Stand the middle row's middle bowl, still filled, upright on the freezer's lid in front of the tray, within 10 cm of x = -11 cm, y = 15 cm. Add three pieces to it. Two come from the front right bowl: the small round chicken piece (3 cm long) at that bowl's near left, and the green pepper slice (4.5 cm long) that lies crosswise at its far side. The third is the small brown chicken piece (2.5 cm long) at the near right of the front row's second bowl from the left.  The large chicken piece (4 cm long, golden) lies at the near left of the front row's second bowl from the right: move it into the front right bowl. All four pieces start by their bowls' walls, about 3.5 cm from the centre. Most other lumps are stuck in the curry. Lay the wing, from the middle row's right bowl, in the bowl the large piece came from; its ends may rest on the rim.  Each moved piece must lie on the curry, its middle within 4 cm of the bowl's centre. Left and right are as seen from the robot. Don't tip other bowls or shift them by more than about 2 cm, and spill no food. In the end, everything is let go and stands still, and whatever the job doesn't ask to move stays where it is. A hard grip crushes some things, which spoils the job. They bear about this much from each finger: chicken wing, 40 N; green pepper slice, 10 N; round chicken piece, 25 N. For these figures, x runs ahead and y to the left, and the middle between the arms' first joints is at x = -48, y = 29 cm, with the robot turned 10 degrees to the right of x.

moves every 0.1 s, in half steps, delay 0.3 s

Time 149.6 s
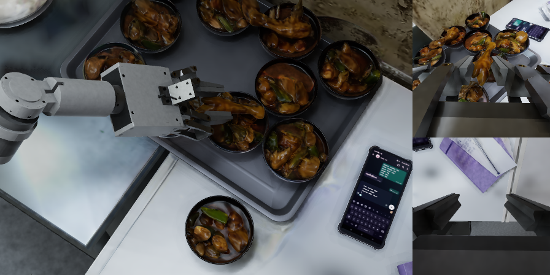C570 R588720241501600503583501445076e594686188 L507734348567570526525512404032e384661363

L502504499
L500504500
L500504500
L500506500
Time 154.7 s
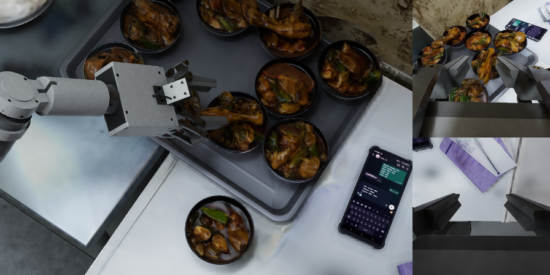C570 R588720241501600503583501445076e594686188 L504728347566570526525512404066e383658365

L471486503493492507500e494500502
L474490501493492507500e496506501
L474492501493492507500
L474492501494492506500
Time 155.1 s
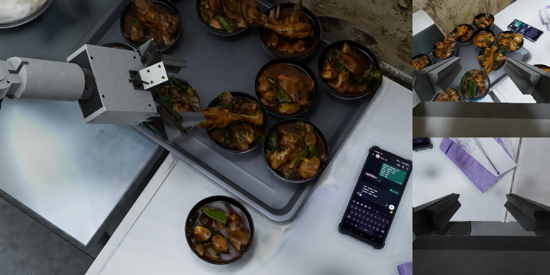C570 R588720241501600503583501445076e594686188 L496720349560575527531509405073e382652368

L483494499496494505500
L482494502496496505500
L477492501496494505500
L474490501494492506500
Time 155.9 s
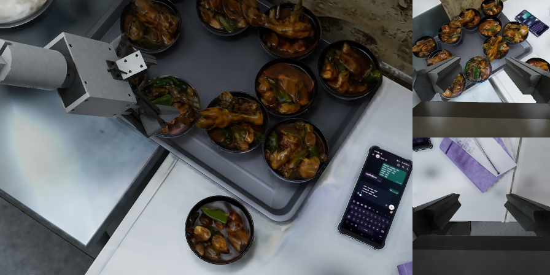C570 R588720241501600503583501445076e594686188 L485717349550583526540505409073e381650369

L478494500496494505500
L474492501494494506500
L472490502494494506500e494506502
L475492502494494506500e494510499
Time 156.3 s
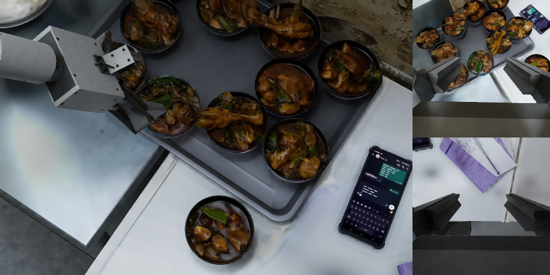C570 R588720241501600503583501445076e594686188 L480717348545586525544504410073e380650369

L474492501494492506500
L473494499496494505500
L481494501498496504500
L482494502496496505500
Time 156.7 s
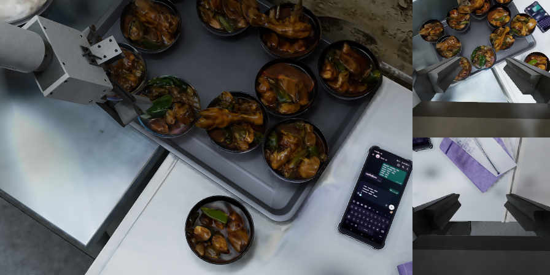C570 R588720241501600503583501445076e594686188 L474715349539589524549502413073e379650370

L482494502496496505500
L484494501498496504500e499510498
L486494500497496502500e498514497
L487496499497496502500
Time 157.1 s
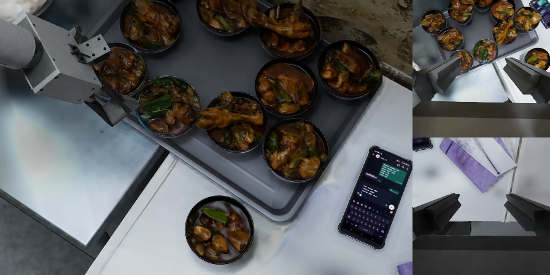C570 R588720241501600503583501445076e594686188 L469714348536591523551501414073e378649370

L486496500498496504500
L488496501
L490498499497498502500
L491498501
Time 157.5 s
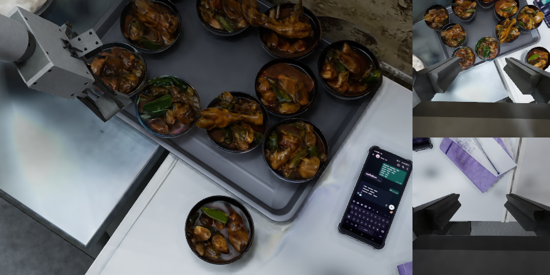C570 R588720241501600503583501445076e594686188 L466713348533592522554501416073e378650370

L494498502e499514496
L494498502498498501500e503516493
L494498499
L493498500499498503500
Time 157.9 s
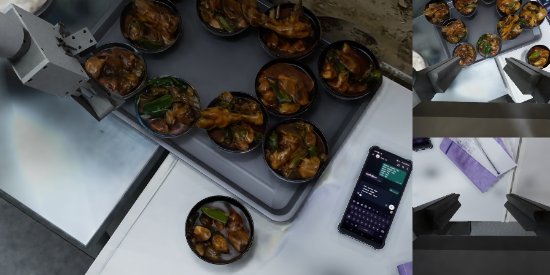C570 R588720241501600503583501445076e594686188 L465711349532592521555500417073e377650371

L493498500
L494498499
L496498501498498501500
L496498501
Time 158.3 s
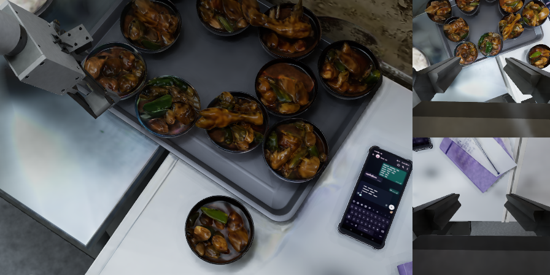C570 R588720241501600503583501445076e594686188 L463712349530593521556501417073e377651370

L496498501e502512496
L496498501e503516493
L496498498498498501500
L496500498
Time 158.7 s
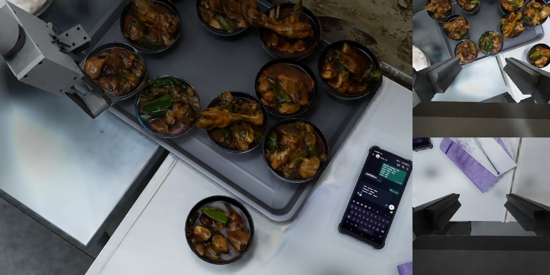C570 R588720241501600503583501445076e594686188 L462711349529593521557500418073e377652370

L496498501
L496498501498500501500
L496498501
L496498501499498503500
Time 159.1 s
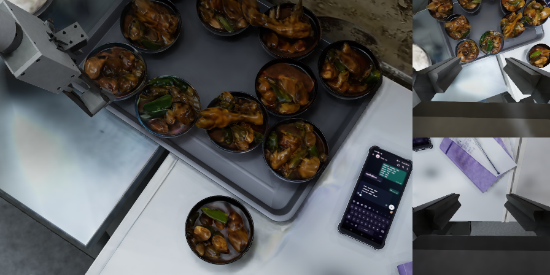C570 R588720241501600503583501445076e594686188 L461711349529594520557500418073e377653370

Le506510494
Le502512496
hold
hold
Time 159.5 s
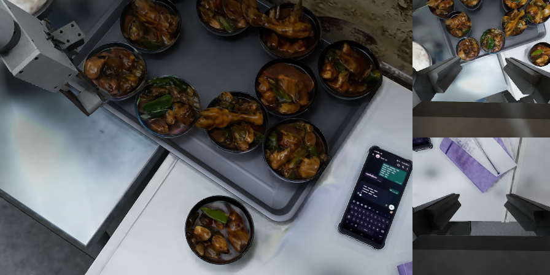C570 R588720241501600503583501445076e594686188 L460710349527594520558500419073e377653370

hold
hold
hold
hold
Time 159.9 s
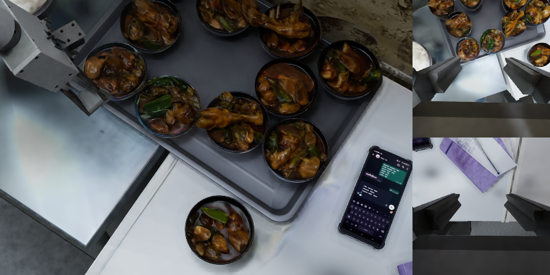C570 R588720241501600503583501445076e594686188 L460710349527594520558500419073e378654369

hold
hold
hold
hold
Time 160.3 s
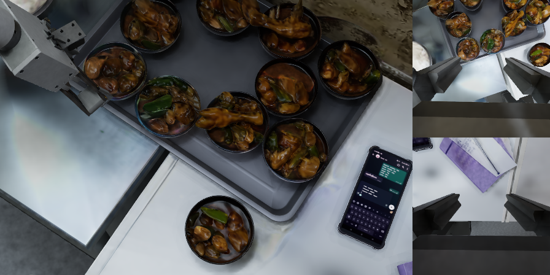C570 R588720241501600503583501445076e594686188 L460710349527594520558500419073e378654369

hold
hold
hold
hold
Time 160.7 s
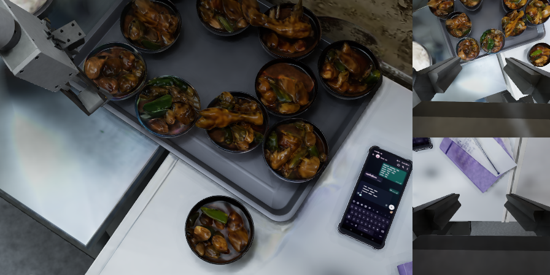C570 R588720241501600503583501445076e594686188 L460710349527594520558500419073e378654369

done
